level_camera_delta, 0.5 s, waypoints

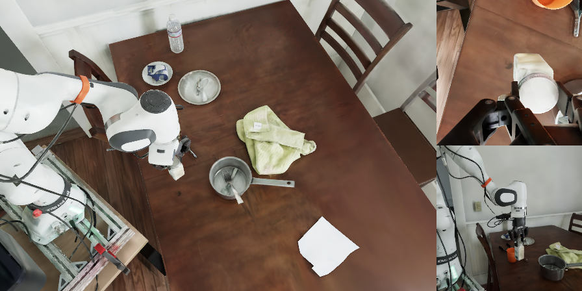R -151 926 408, -1 100 -1, 76 1 65, 44. Camera 1123, 0 89 45, 100 0 0

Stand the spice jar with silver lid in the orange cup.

R449482619500473498460
